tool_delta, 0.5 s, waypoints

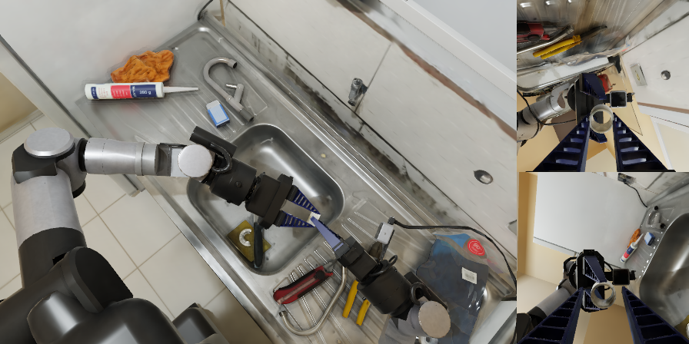R 124 744 177, -65 -13 75, 16 94 30, 51. L 118 744 179, 88 32 -33, 44 -33 84, 29. Camera 925, 0 93 36, 100 0 0

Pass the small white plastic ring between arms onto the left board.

R506501477500500500501 L513500470501501501495
